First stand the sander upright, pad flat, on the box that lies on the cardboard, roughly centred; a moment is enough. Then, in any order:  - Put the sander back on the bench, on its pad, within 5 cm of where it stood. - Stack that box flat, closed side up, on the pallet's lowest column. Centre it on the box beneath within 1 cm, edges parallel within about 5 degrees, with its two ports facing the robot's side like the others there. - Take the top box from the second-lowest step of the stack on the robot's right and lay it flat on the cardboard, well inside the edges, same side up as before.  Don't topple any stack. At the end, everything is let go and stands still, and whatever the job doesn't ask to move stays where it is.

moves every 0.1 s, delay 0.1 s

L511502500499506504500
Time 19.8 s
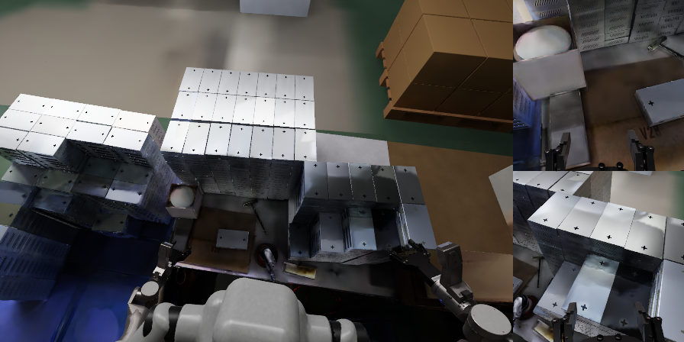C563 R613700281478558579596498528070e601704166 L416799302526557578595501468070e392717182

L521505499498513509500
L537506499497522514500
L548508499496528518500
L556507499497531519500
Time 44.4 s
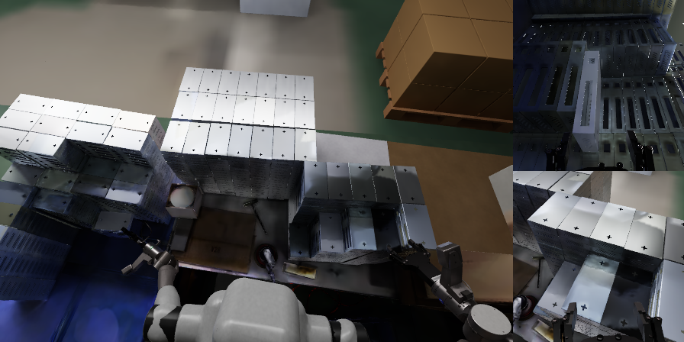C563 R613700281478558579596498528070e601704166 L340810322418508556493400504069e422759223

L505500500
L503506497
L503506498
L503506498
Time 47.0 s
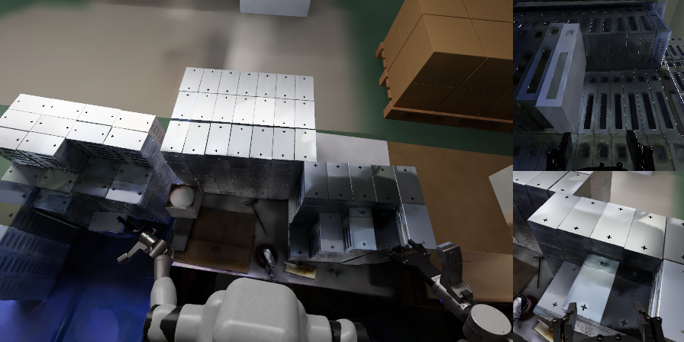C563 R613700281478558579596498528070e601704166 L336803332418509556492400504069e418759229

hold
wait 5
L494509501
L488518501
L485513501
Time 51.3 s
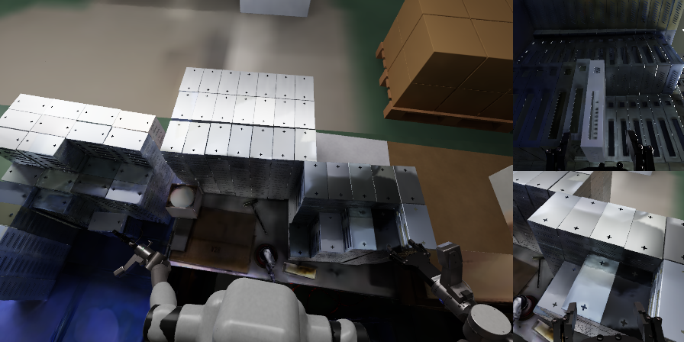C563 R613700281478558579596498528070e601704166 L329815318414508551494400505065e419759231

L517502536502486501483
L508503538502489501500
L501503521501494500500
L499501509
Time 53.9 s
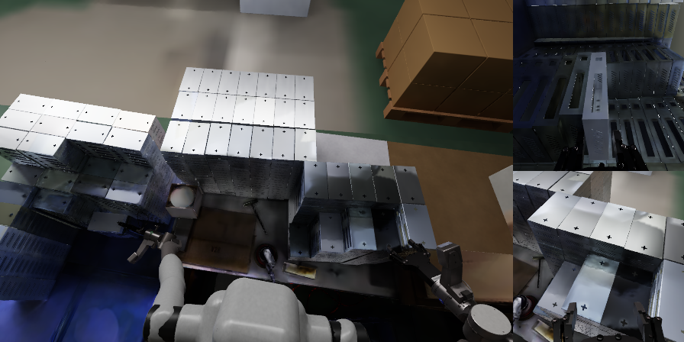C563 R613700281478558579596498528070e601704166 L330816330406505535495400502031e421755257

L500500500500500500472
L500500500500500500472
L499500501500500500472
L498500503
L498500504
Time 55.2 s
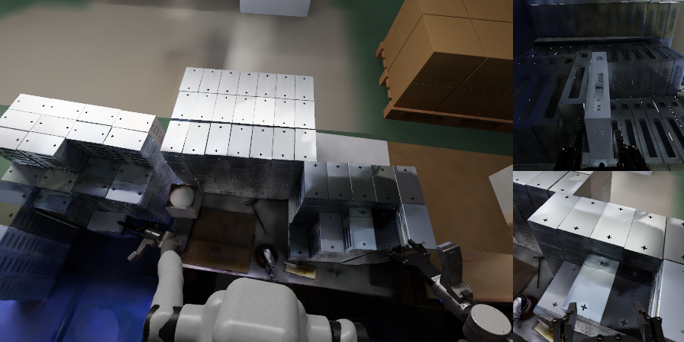C563 R613700281478558579596498528070e601704166 L329817331406505534496400502039e420753261

L518496494500500500528
L522491493500501500517
L520486494
L511487498
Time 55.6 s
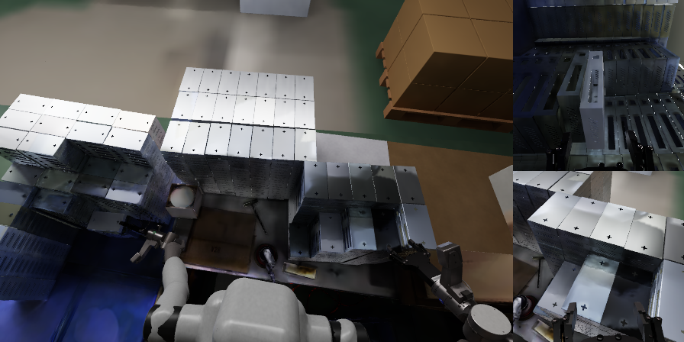C563 R613700281478558579596498528070e601704166 L334814329406505534495400502069e425757252

L506496500
L502502500
L502503500
L502503500
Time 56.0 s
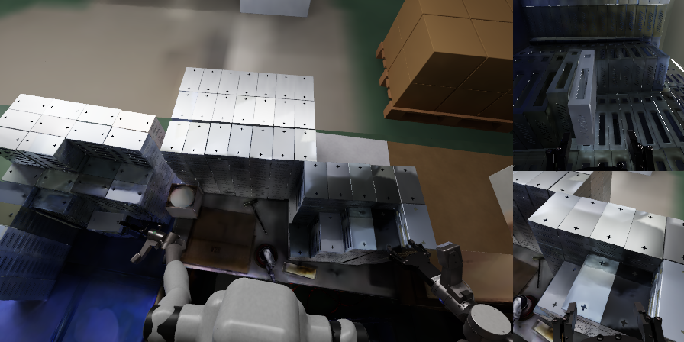C563 R613700281478558579596498528070e601704166 L336811328406505534496400502069e427759247

L502502500
L502502500
hold
hold
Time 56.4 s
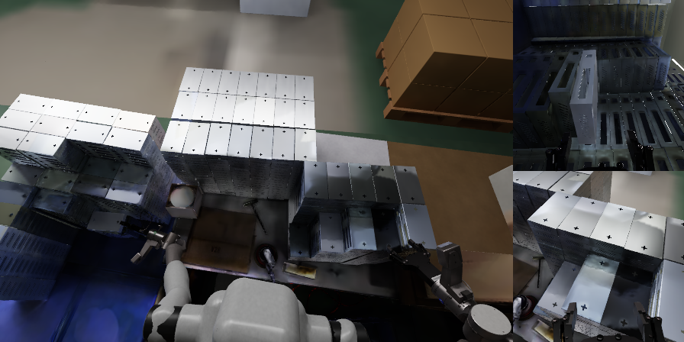C563 R613700281478558579596498528070e601704166 L336811328406505534495400502069e427759246

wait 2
L495501488500505499500
L489502476500510498500
L482503460499514499500
L480501457499517499500
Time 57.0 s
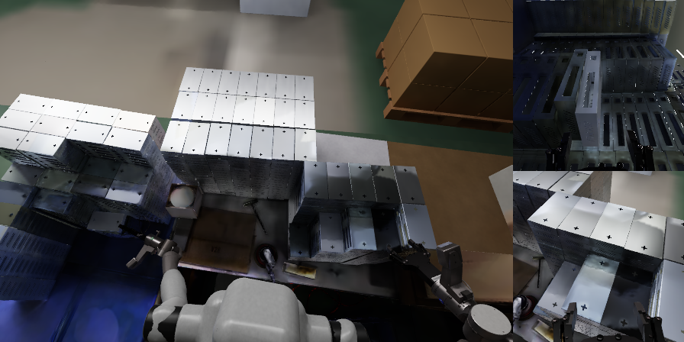C563 R613700281478558579596498528070e601704166 L334813323411507544493400502069e424760237

L474504469498511500500
L468505485498505501500
L476502505
L484500511
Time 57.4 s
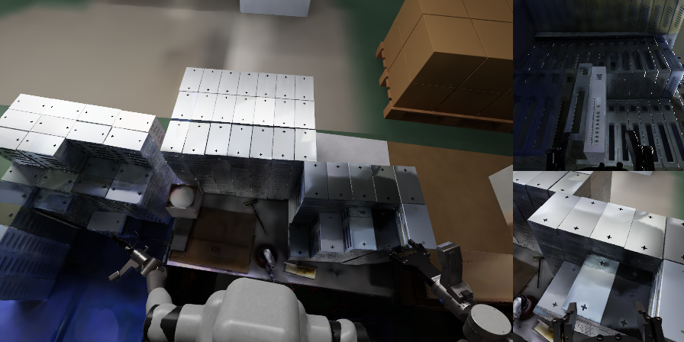C563 R613700281478558579596498528070e601704166 L324815315418509556493400505069e416758225

L495499513
L501498510
L503499508
L504499509
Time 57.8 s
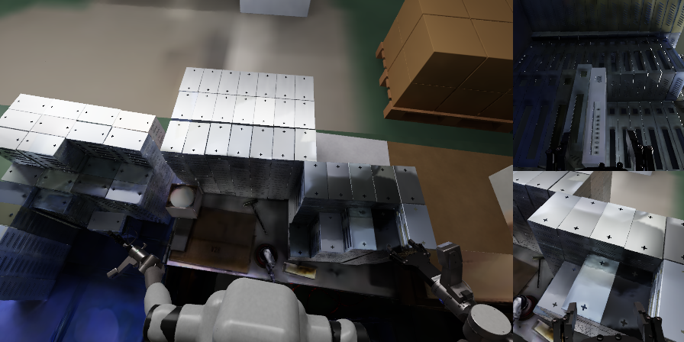C563 R613700281478558579596498528070e601704166 L322815318418509556493400505069e415758229

L505499509
L505499508
L503499505
L501499503
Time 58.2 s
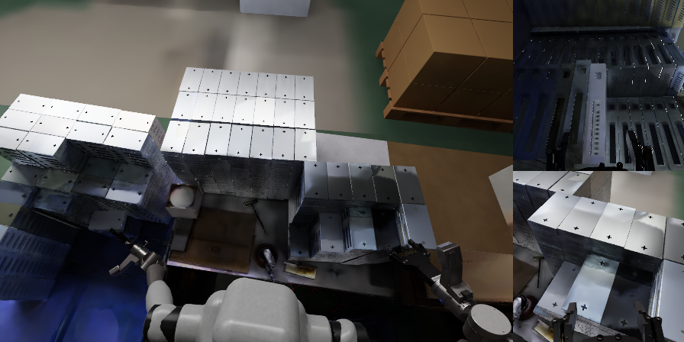C563 R613700281478558579596498528070e601704166 L324815321417508556493400505069e416758230

L510495497
L519491492
L524487501
L524484514
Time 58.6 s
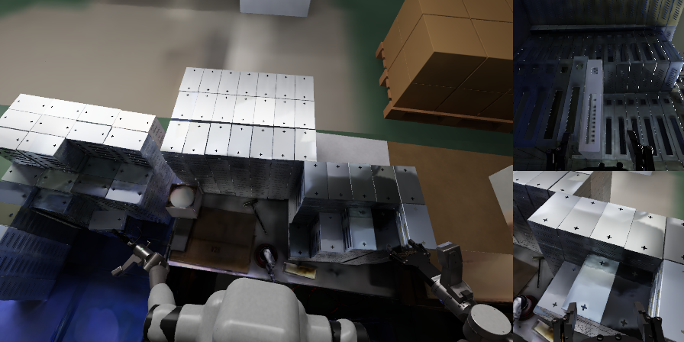C563 R613700281478558579596498528070e601704166 L329813319417509556493400505069e418759227

L516485530
L507490537
L502492537
L500492532
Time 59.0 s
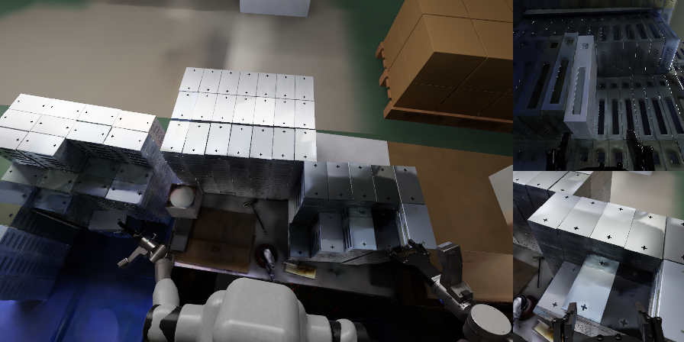C563 R613700281478558579596498528070e601704166 L335809330418509556493400505069e420760230

L499495518
L499497507
L498499500
hold
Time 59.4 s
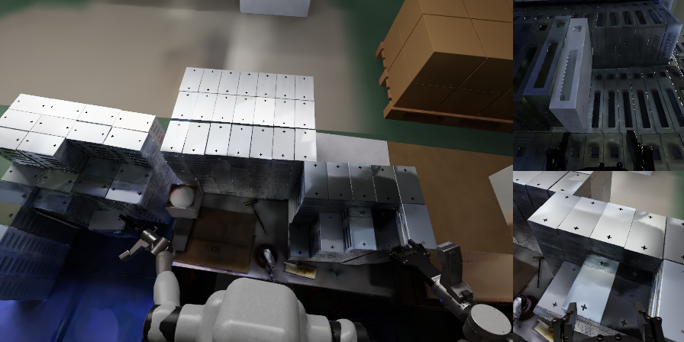C563 R613700281478558579596498528070e601704166 L335807336418508556493400504069e419759236

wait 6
L494499500
L489499499
L489500499
L492501499
L494500500
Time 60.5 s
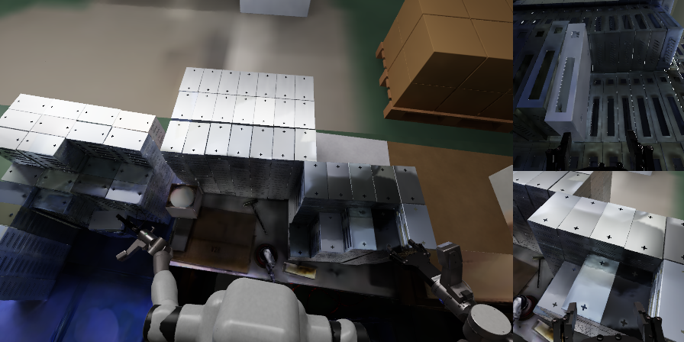C563 R613700281478558579596498528070e601704166 L332807336418508556493400505069e418759236

L493499499
L496500500
L497500499
L504495496
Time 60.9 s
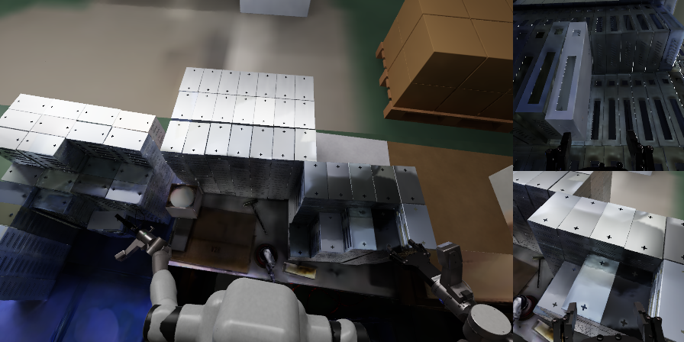C563 R613700281478558579596498528070e601704166 L331807336418509556493400505069e417758237

L511490493
L514488491
L513488490
L508493493
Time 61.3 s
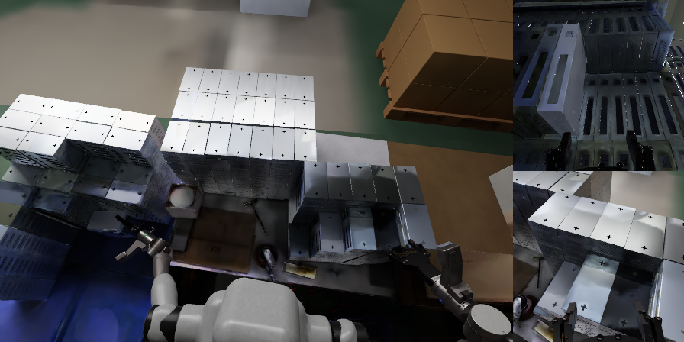C563 R613700281478558579596498528070e601704166 L334803334417508556493400504069e418759232

L504499497
L502502499
L502501499
L502501499
L502502499
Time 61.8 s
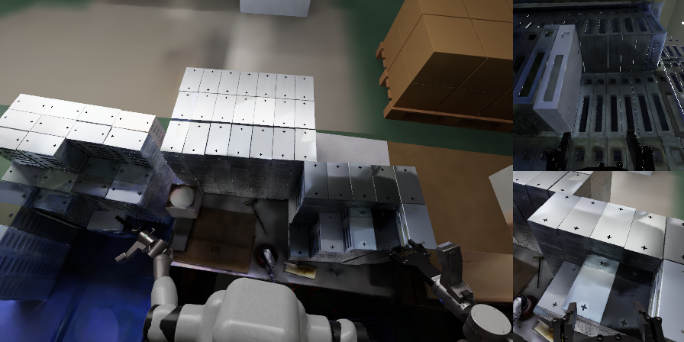C563 R613700281478558579596498528070e601704166 L335802333417508556493400504069e419759229

L501501500
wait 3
L507490490
L514479480
L528469475499503503500
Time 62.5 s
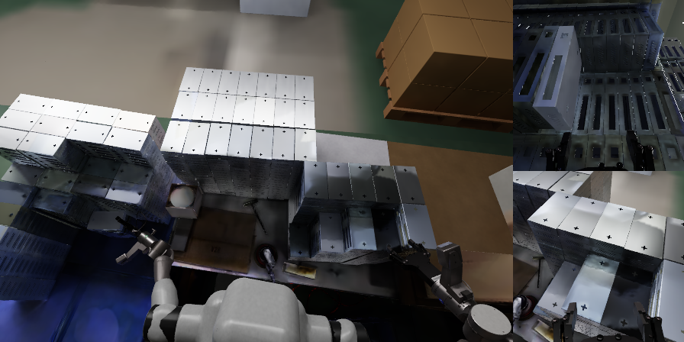C563 R613700281478558579596498528070e601704166 L337799330417509556493400505069e419759225

L539464474498506506500
L557471490492515516500
L568479505486523526500
L578485513487526530500
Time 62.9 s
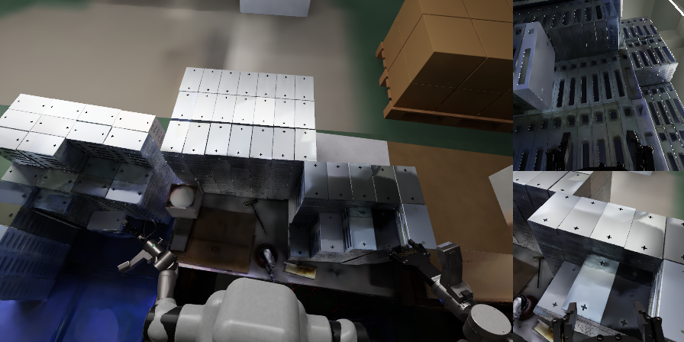C563 R613700281478558579596498528070e601704166 L355786324426499567512401512069e420755207

L581485514490526531500e488487480
L583487513492526530500e490490486
L582486510494525529500
L582486508497524529500
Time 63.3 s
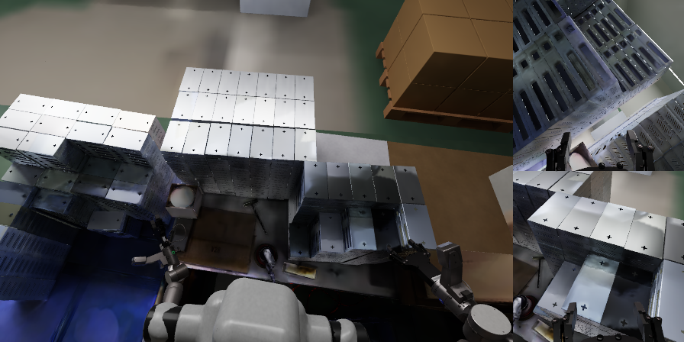C563 R613700281478558579596498528070e601704166 L388779328460481590559420509069e414750200

L582487506499524528500
L582488504500524528500
L581488502502524529500
L581487500504524528500e494499504
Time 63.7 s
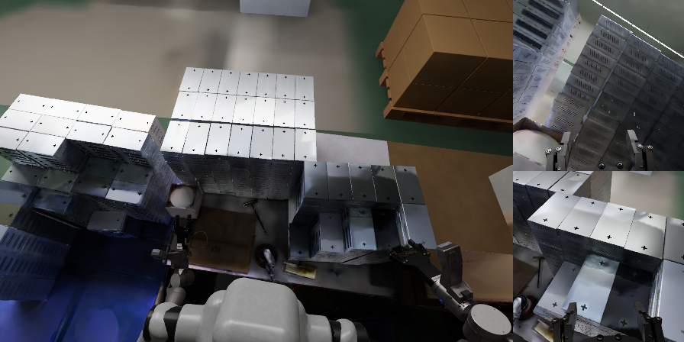C563 R613700281478558579596498528070e601704166 L423773329504472596586453483069e408747200

L580487500505524528500e496501506
L580486498508523529500
L580485497510524529500
L580486495511524529500
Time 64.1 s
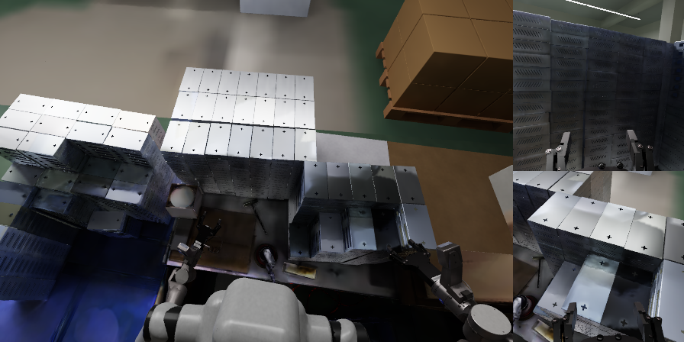C563 R613700281478558579596498528070e601704166 L457769326548475584586495449069e406748203

L579486494514524530500
L577486493516524530500
L574486492517524530500
L572486491519523529500
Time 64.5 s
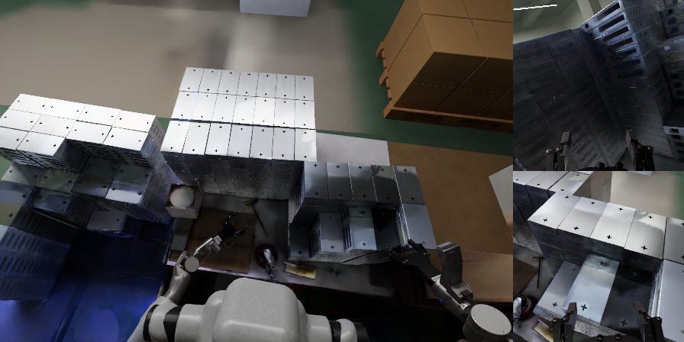C563 R613700281478558579596498528070e601704166 L490766321582490557555541427069e404750213

L570486491520523528500
L568486490521524527500
L566485490522524527500
L564485491523524526500
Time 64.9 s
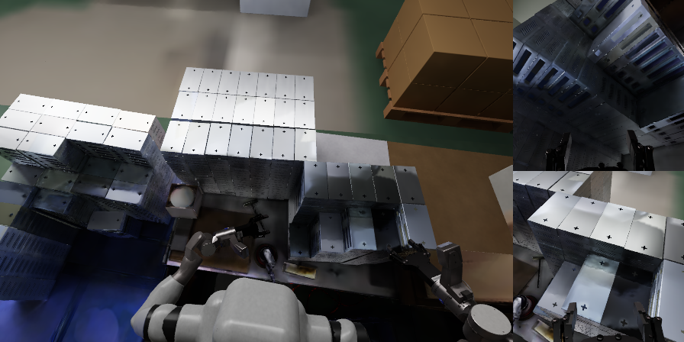C563 R613700281478558579596498528070e601704166 L518764315595516526506575434069e406753233

L563484490523525525500
L561486491523525524500
L560487491524526524500
L552488492522524521500
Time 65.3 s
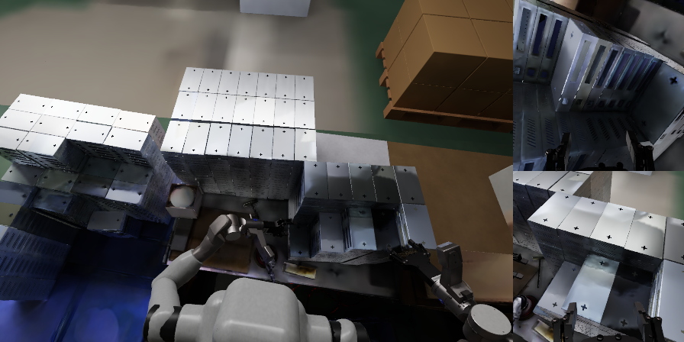C563 R613700281478558579596498528070e601704166 L539762310591542505463585462069e417754256

L544488494519521518500
L531493496514515513500
L523494498510511509500
L510499500505505505500e506482520
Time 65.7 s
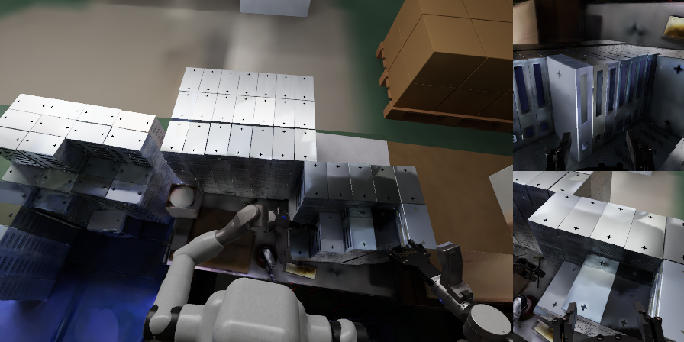C563 R613700281478558579596498528070e601704166 L558758305576564494436576502069e435744278

L503498502e497488512
L497502503
L499500502
hold
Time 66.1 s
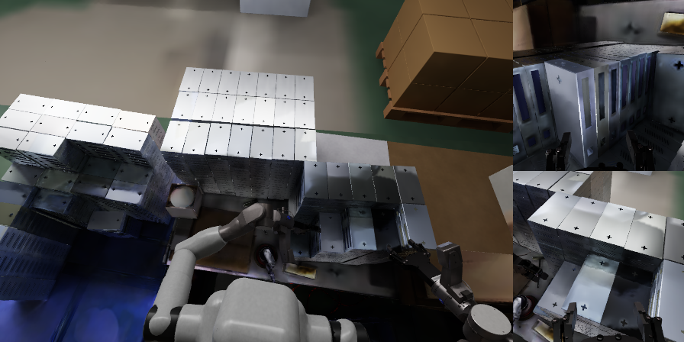C563 R613700281478558579596498528070e601704166 L559758305574567494434575506069e438740282

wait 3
L511504502
L522508502
L528508500499500500500
L526508501e517488511
L517508501e508488511
